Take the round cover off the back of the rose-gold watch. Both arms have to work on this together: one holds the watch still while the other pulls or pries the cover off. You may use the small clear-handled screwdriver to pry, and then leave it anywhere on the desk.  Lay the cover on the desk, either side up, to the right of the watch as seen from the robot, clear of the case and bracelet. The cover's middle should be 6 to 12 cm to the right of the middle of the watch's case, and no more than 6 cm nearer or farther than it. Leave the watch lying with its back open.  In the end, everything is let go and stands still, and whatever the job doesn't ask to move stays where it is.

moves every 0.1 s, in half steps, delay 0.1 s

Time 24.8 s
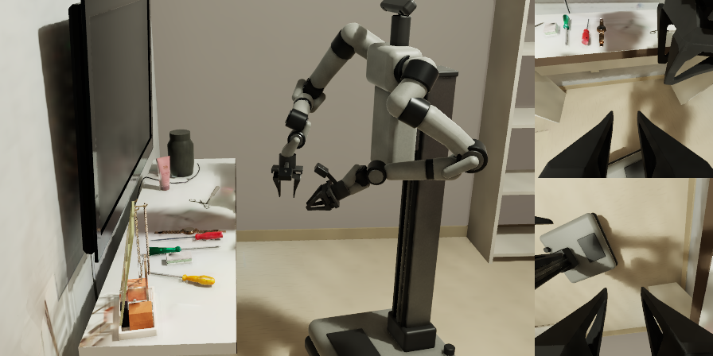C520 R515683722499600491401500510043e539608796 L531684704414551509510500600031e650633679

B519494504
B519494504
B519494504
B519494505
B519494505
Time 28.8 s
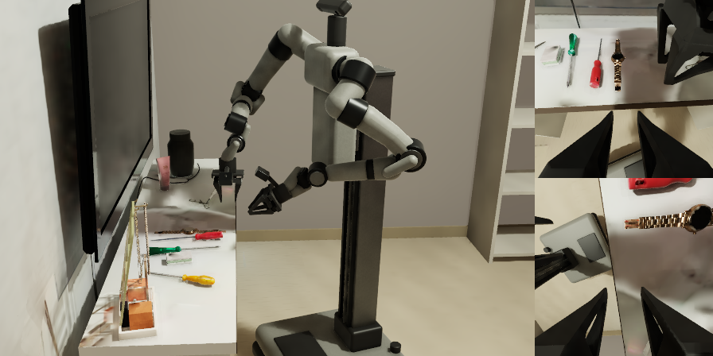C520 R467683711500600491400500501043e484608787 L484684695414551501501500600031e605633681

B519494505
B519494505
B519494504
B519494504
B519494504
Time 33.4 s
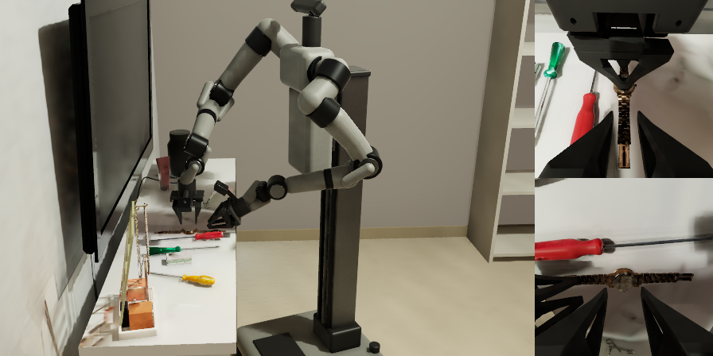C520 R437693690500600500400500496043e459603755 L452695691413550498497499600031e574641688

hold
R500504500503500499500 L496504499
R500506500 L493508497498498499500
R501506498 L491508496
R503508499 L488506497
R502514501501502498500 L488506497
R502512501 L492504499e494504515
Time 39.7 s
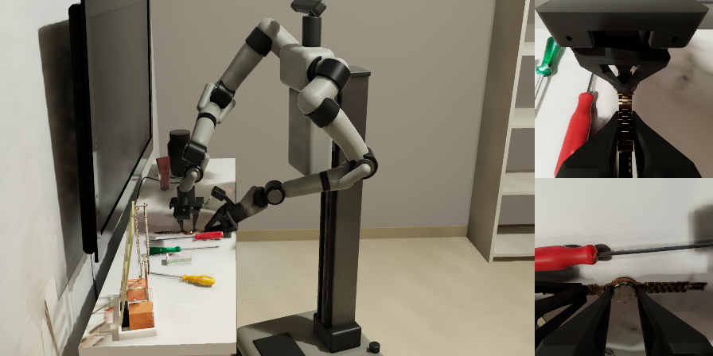C520 R437698689501600501400501497033e460603752 L450699690413550497496500600017e571643691

R500496500474500501490
R499496504467502498490
R499496508468502498490
R499492508481502499490
R502488507
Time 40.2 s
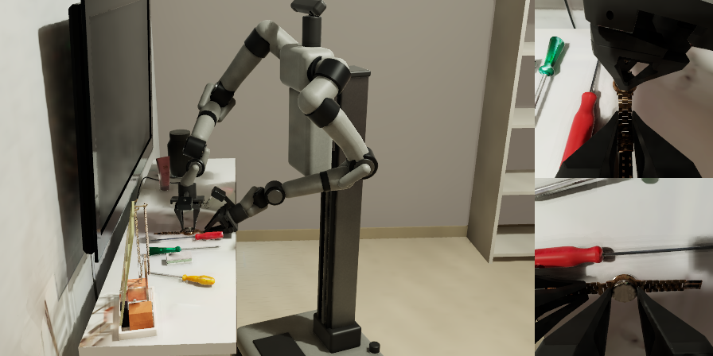C520 R437697688501598480400500496033e459606764 L450699689413550496496500600017e572643691

R499484513504502500490
R497480514509502499490
R492486510506500500490
R493490502
hold
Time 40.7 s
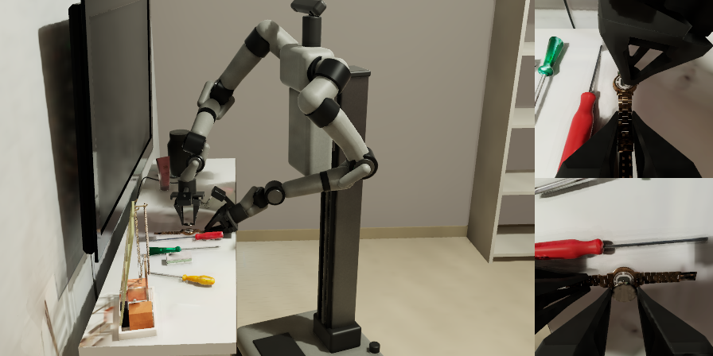C520 R437694690501598482400501497033e459604767 L450699690413550496496500600017e572643691

hold
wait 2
R500498522506502500490 L500500500500500500515
R498498542512502503490 L500500500500500500515
R495504567514502503490 L504494500500500500511
R491508578512500503490 L508488501
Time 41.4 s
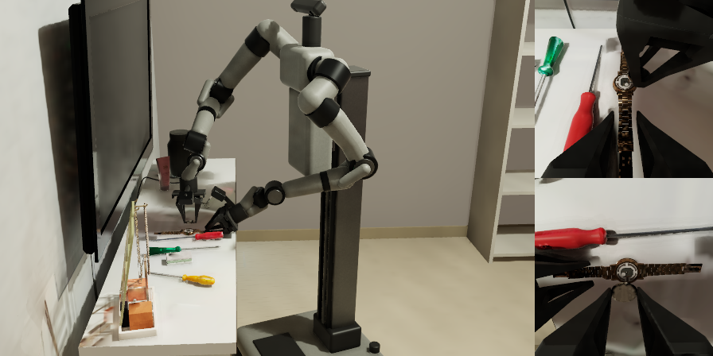C520 R438693695502599486400502497033e458603769 L450699690413550496496500600029e572642691

R490510563510502502490 L508488501
R492514553510502502490 L521478502
R498518544510500502490 L532468502
R500518539508500501490 L532470502
R494514526507500503490 L530482501
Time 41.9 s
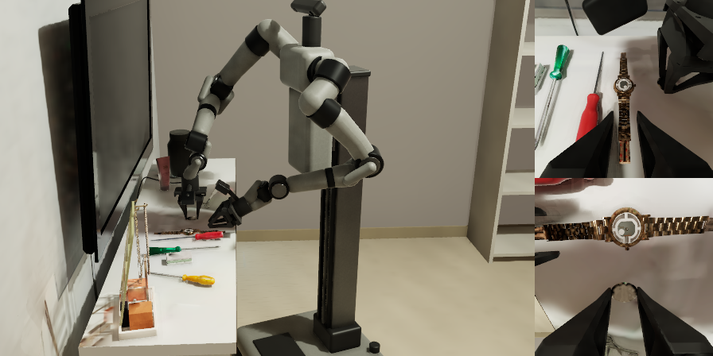C520 R438697708502600494400501497033e458601774 L454693690413549497496500600030e576641691

R492512516506500502490 L523482501
R494512509506500502490 L520482499
R496508505 L517488496
R499506502504500501490 L516490498e514492482
R498508506 L514490497e511492478
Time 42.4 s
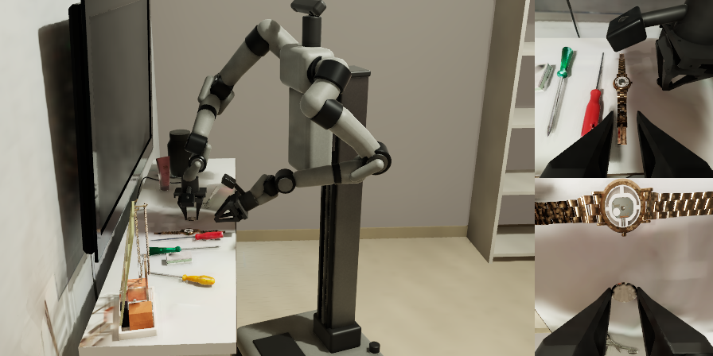C520 R437699712501600498400501498033e458601775 L458689691413549497497499600030e582638690

R496508505504500501490 L513488499
R496508505504500501490 L511488498
R499506502 L509492499
R499504502 L508498501
R499504504
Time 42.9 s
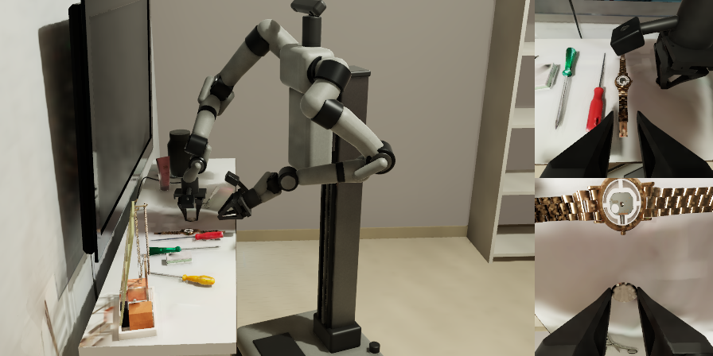C520 R437700712500600499400500497033e458602774 L461687691413549497497500600030e584637687

R499504504
R499504502
hold
hold
hold
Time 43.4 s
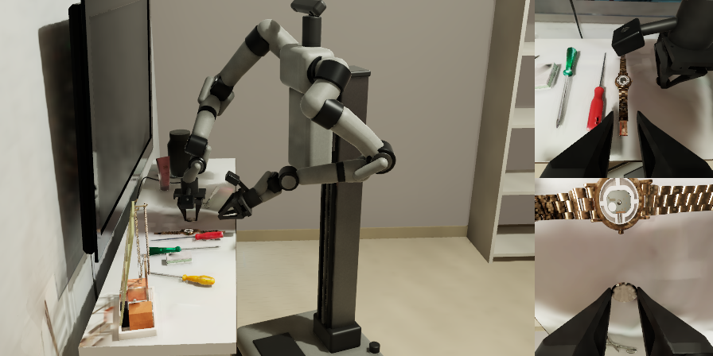C520 R436700712500600500400500497033e458602773 L461687691413550497496500600030e584637687

hold
R500500500502500501514
R500500500502500501514
R500500500500500500511
hold
hold
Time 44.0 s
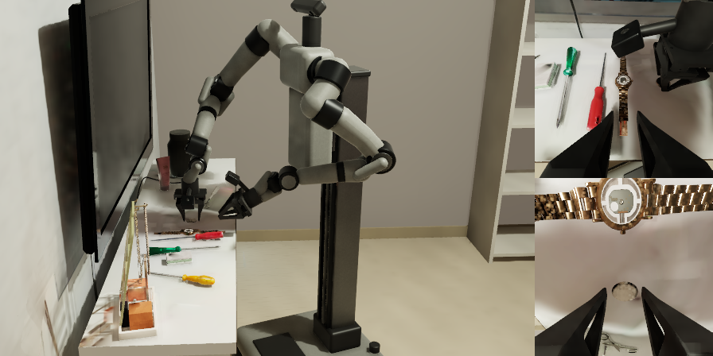C520 R437700712500600501400500497045e458602773 L461687691413550497496500600030e584637687

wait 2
R501488498
R501476498
R499452497
R494432500
R491420501
R493420502
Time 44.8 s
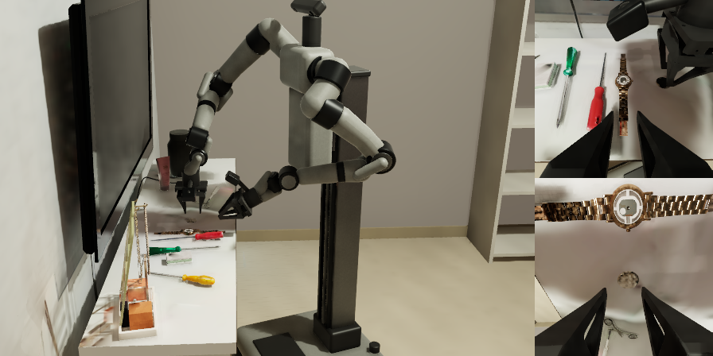C520 R438691712501600501400501497045e457598775 L461687691413550497496500600030e584637687

R491450501
R493480502
hold
R500498504
hold
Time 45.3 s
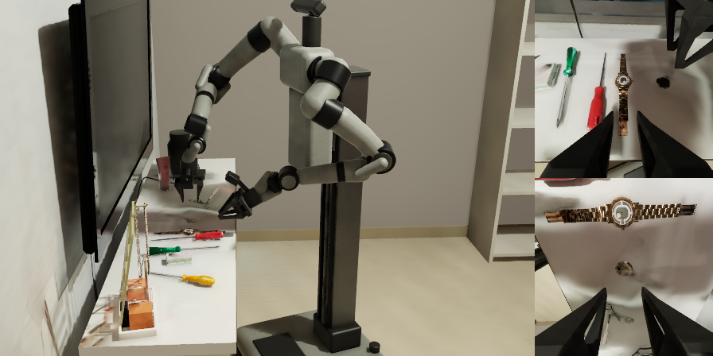C520 R436683711500600500400500497045e456593777 L461687691413550497496500600030e584637687

hold
hold
hold
hold
hold
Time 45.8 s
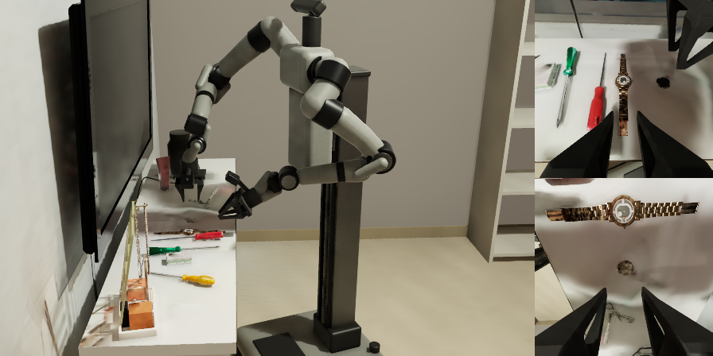C520 R437683712500600501400500497045e456593777 L461687691413550497496500600030e584637687

hold
hold
hold
hold
hold
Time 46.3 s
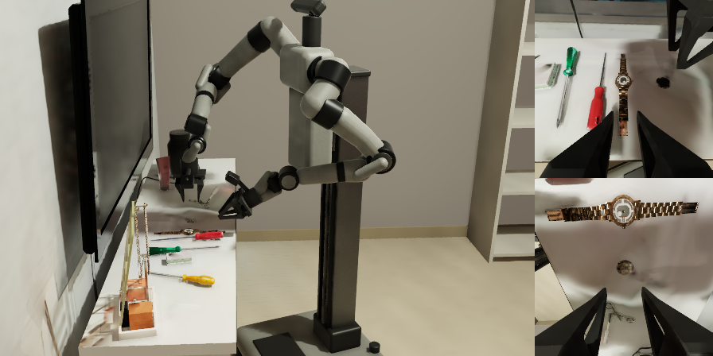C520 R437683712500600501400500497045e456593777 L461687691413550497496500600030e584637687

hold
hold
hold
hold
hold
